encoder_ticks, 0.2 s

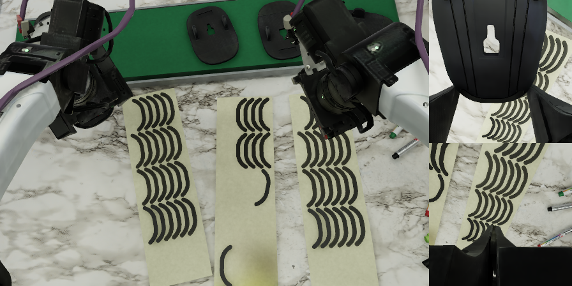R joints 34 106 95 -61 4 8, 324 -93 141, 29 13 -95, 43 -90 1, 0. L joints -10 95 78 -53 -18 -42, 358 280 126, 37 27 -89, 57 -82 -1, 79. Camera 4 0 852, 38 10 -92, 4 -99 -9
2440,3252,3128,1351,2089,2135,0,1938,3134,2940,1450,1839,1571,79

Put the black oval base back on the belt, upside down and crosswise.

2440,3252,3128,1351,2089,2135,0,1947,3211,3049,1452,1882,1681,63
